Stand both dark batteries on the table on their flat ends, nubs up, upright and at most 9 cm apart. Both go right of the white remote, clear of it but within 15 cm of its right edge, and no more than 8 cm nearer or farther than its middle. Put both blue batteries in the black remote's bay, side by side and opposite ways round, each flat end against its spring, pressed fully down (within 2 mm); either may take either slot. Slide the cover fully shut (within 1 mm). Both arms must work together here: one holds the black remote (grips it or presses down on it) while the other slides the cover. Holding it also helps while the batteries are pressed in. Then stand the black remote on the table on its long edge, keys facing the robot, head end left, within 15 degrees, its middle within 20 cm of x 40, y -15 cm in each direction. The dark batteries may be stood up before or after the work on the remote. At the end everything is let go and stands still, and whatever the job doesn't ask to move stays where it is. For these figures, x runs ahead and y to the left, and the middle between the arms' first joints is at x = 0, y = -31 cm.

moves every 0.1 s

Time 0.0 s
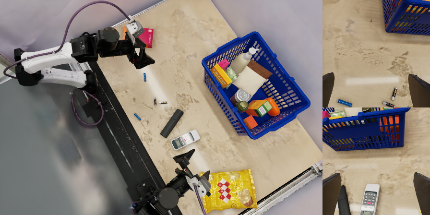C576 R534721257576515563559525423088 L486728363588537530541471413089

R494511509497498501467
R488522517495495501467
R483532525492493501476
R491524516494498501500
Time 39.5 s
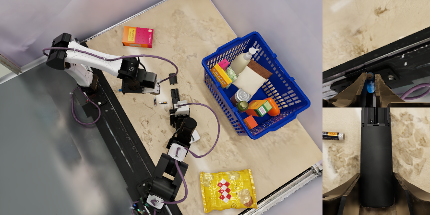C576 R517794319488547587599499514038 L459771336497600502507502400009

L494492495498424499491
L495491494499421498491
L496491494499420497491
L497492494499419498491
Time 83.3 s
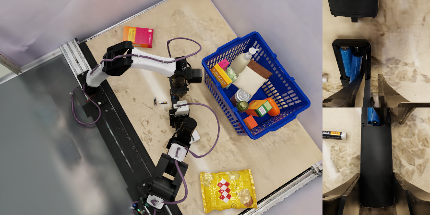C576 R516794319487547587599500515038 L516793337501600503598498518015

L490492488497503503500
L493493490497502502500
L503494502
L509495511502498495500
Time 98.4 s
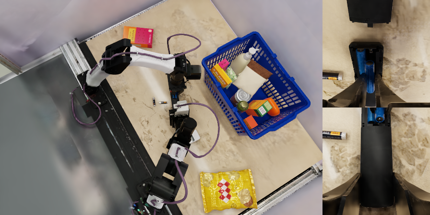C576 R516794319487547587599500515038 L513791339497600501599503515009

L502494499
L502493499
L502493500
L501494500
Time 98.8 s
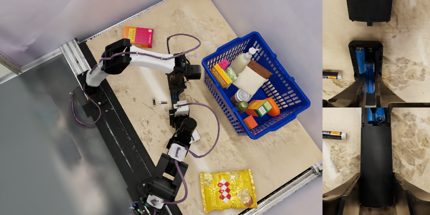C576 R516794319487547587599500515038 L513791339498600501599502515009

L501495500
L500498500
hold
hold
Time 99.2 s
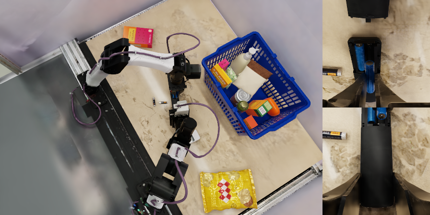C576 R516794319487547587599500515038 L514789339499600501599501515009

hold
L500505500
L500509500
L500510500
L499512501
L499513501
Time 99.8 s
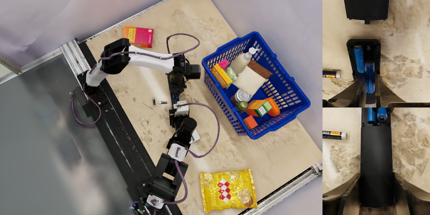C576 R516794319487547587599500515038 L514790339500600501599500515009

L499515502
L499513503
L499512505
L499510505
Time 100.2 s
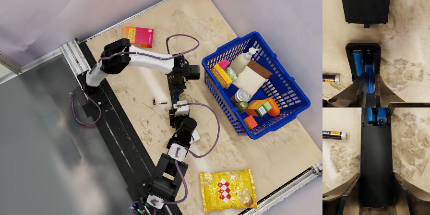C576 R516794319487547587599500515038 L514791339500600501599499515009

L499510504
L498509504
L498509503
L497509503
L497509503
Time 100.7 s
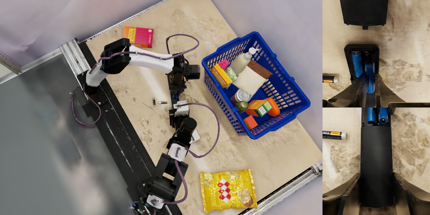C576 R516794319487547587599500515038 L514792340501600501599499516009

L497509503
L498508502
L498507501
L498507501
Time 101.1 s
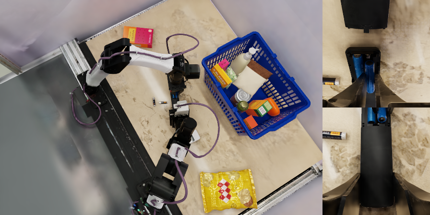C576 R516794319487547587599500515038 L513792340500600501599500515009

L499507501
L500504501
L500502501
L500502501
L500502501
L500502500
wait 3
L500502501501500501514
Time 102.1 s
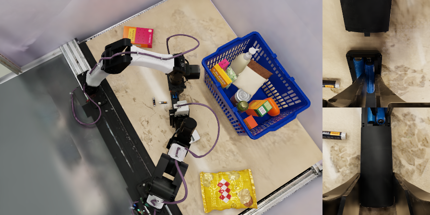C576 R516794319487547587599500515038 L513793340499600501599500515010

L500502501500500501507
L500502500500500501506
L495502500
L496501500
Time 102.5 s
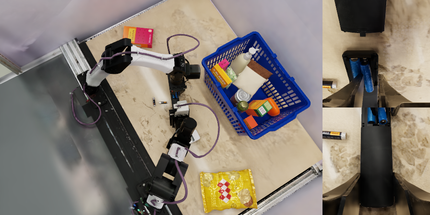C576 R516794319487547587599500515038 L514793340501600501599499515016

L496501500
L496501500
L496501500
L496501500
L496495499
L496489498
L497489493
L498490489
L498490485
L498490488
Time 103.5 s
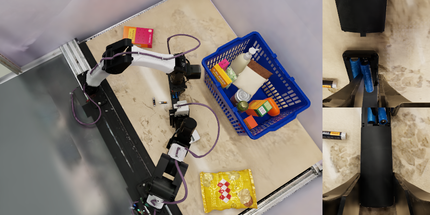C576 R516794319487547587599500515038 L514793340499600501599501515016

L498491485
L499491482
L499491479498500500500
L500491477
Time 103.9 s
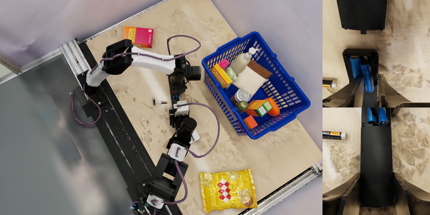C576 R516794319487547587599500515038 L514793340499600503599500516016

L500492477497500500500
L500492478497501500500
L500492478496501500500
L500491479496501500500
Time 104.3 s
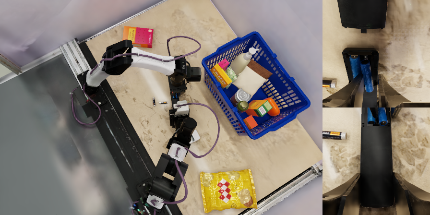C576 R516794319487547587599500515038 L514793340499600505599500516016

L500491479495501500500
L499491479495501500500
L499491479495501500500
L499492480496501500500
L499493489
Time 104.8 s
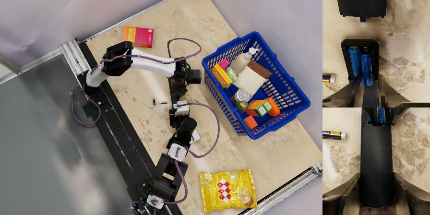C576 R516794319487547587599500515038 L515793337499600504599500516016

L499493490496500500500
L499493490496500500500
L499493496496501500500
L498493502496502500500
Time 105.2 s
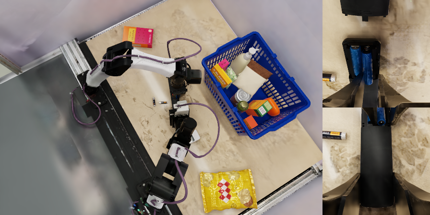C576 R516794319487547587599500515038 L514792336498600502599501516016

L498491502497502500500
L499491508
L501490513503501499500
L502488515504501498500
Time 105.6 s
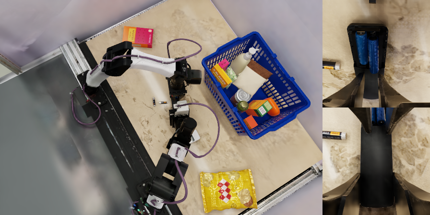C576 R516794319487547587599500515038 L513791333497600496599504516016

L503490513505501497500
L503494510505501497500
L503495509505501497500
L504498509505500497500
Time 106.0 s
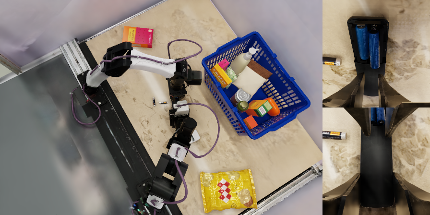C576 R516794319487547587599500515038 L513790331496600496599504514016

L505500511505499497500
L505502512505499497500
L505502514505499497500
L505502514505499497500
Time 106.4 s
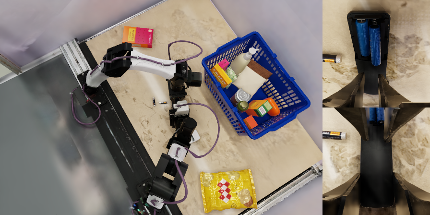C576 R516794319487547587599500515038 L513790330496600496599504513016

L506502515506498497500
L506502516506498497500
L506502516506498497500
L506502516505498497500
L505501515505498497500
L504501514505499498500
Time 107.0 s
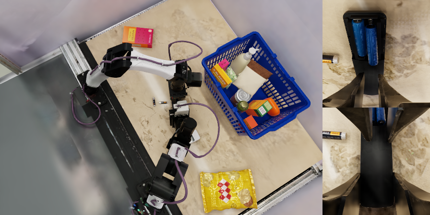C576 R516794319487547587599500515038 L514791330498600497599503513016

L502501511504499499500
L500500509
L499500506
L499500503
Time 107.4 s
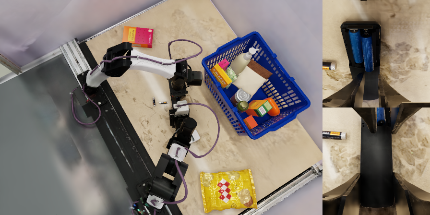C576 R516794319487547587599500515038 L515791333499600500599501514016

hold
L498499498
L498499498
L499499498
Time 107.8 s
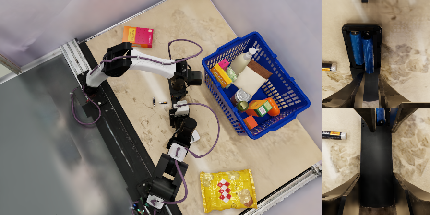C576 R516794319487547587599500515038 L514791333498600501599501514016

L499499498
L500498498
L500499498
L500499499
L500498499
L500499499
L500499499
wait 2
L500499499499500500491
L500499499499500500491
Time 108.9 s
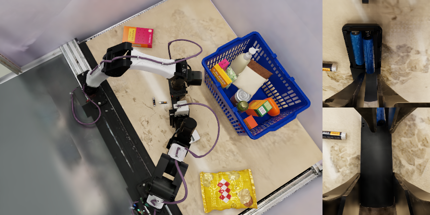C576 R516794319487547587599500515038 L514791333498600500599502514009

L500499499499500500494
hold
hold
hold
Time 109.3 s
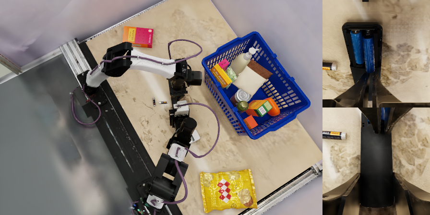C576 R516794319487547587599500515038 L514791333498600500599502514004

L499502501
L499506502501500500500
L498507508503500501500
L497508513504500501500
L498507519505500501500
L497508523506500501500
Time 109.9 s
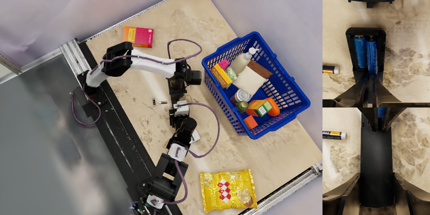C576 R516794319487547587599500515038 L514792334497600500599503515004

L497509526507501501500
L496510529508500502500
L496510528508500502500
L496510531509499502500
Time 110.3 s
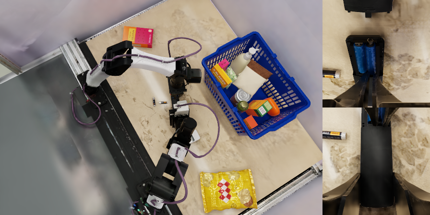C576 R516794319487547587599500515038 L513792337497600501599503514004

L495510530509499502500
L495510523508501503500
L496509516507502502500
L495509514506501502500
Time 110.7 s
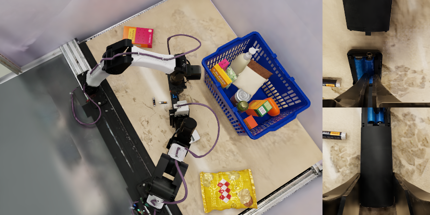C576 R516794319487547587599500515038 L513793340497600503599503515004

L495510512505501503500
L495510511504500503500
L495511510503500503500
L495512509503500503500
L494512507502500503500
L494512507502500503500
L494512507502500503500
L494512507502501503500
L494512508502501503500
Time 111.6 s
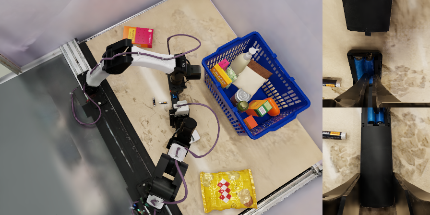C576 R516794319487547587599500515038 L513793340497600502599502515004

L494512507503501503500
L494512507503500503500
L494512507503500503500
L494512507503500503500
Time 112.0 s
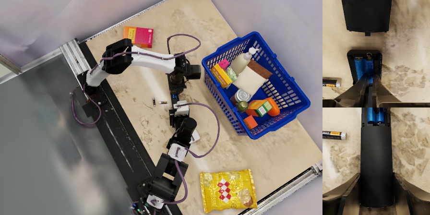C576 R516794319487547587599500515038 L513793340498600502599502515004

L494512507503500503500
L494512507503500503500
L497505503502500502500
L499499499500500501500
L499487502
L499475505
L497472520
L497471532499501499500
L496476538
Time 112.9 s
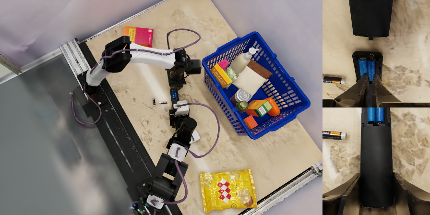C576 R516794319487547587599500515038 L512789346496600501599504516004

L497479528499502498500
L499484519499503497500
L502488514499504497500
L503490513499504496500
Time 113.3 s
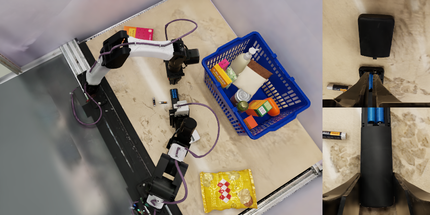C576 R516794319487547587599500515038 L510788354495600501599505516004

L503491514499503496500
L503492514499502496500
L504493511499502496500
L505494509500502496500
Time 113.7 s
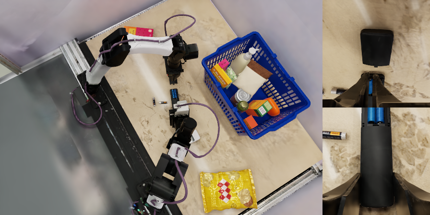C576 R516794319487547587599500515038 L509788358495600500599505515004

L505495508500502496500
L505495509500502496500
L505496508500502496500
L505496506500501496500
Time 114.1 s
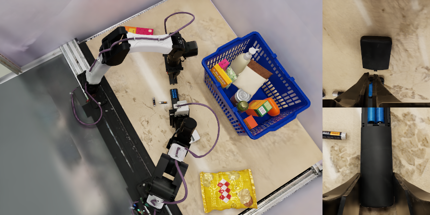C576 R516794319487547587599500515038 L509788360495600500599504514004

L506496503500501496500
L505496500500501497500
L505495500500501497500
L504495500499501497500
L504495500499501497500
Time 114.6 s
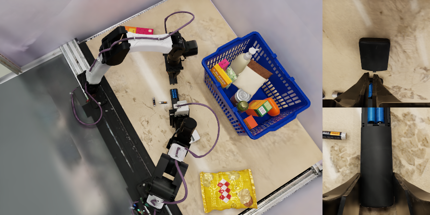C576 R516794319487547587599500515038 L509788361496600500599504514004

L504496500
L504496500
L503496500
L502496501
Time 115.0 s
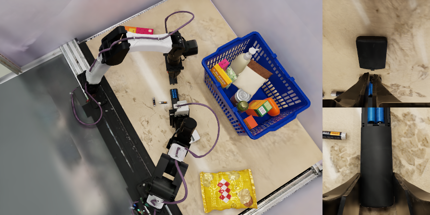C576 R516794319487547587599500515038 L510788361498600499599502513004

L501497501
hold
hold
hold
hold
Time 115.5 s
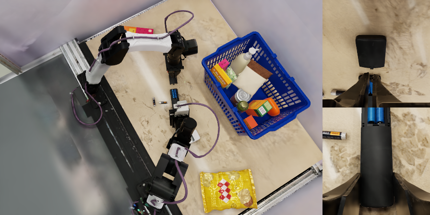C576 R516794319487547587599500515038 L510787361499600499599501513004

L501500500501500500540
L500500500501500500540
L500500500501500500536
L500500500501500500509
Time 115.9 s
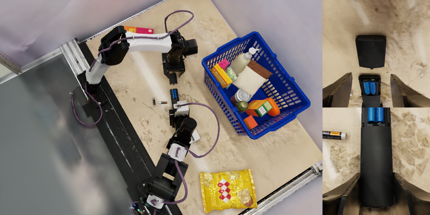C576 R516794319487547587599500515038 L510787361499600499599501513048

L500500500501500500506
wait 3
L500507500
L500513500
L499517499
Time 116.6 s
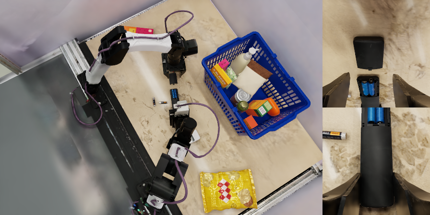C576 R516794319487547587599500515038 L511787361500600500599500513051

L498519499
L499515500
L500514500
L499515500
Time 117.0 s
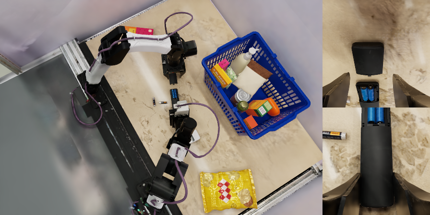C576 R516794319487547587599500515038 L511790361501600500599499513051

L498518499
L497520499499500503500
L497519499499500503500
L497517499499500503500
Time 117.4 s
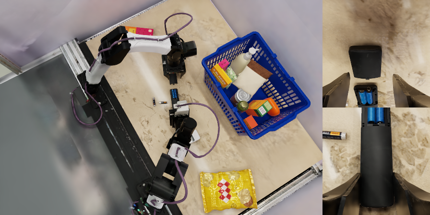C576 R516794319487547587599500515038 L512791361502600500599498513051

L495517499499500504500
L495516498499500504500
L495516498499500504500
L494516498499500505500
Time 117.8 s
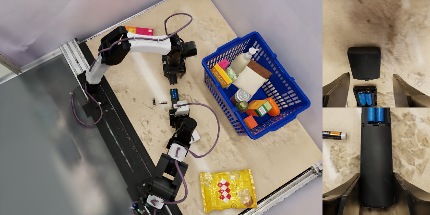C576 R516794319487547587599500515038 L512792362503600501599497513051

L494515499499500505500
L495514499499500505500
L495512499499500504500
L496507499
